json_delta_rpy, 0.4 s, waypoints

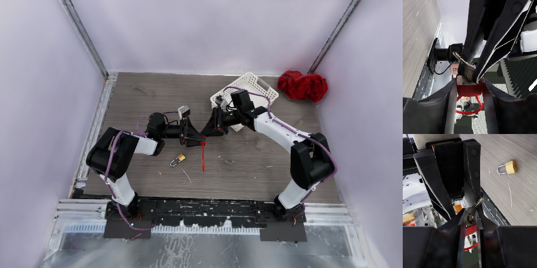R 277 10 177, 0 89 -46, 6 -46 -89, 14. L 246 17 174, 0 -100 -1, 1 -1 100, 34. Camera -138 22 933, 48 0 -88, 1 -100 1

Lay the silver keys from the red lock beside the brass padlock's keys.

{"right": {"position": {"x": -9.5, "y": -2.1, "z": -2.1}, "rotation": {"roll": -23.2, "pitch": 2.8, "yaw": 0.4}, "grip": 0.00}, "left": {"position": {"x": -1.7, "y": -2.1, "z": -1.0}, "rotation": {"roll": 0.2, "pitch": 0.5, "yaw": -0.3}, "grip": 0.00}}
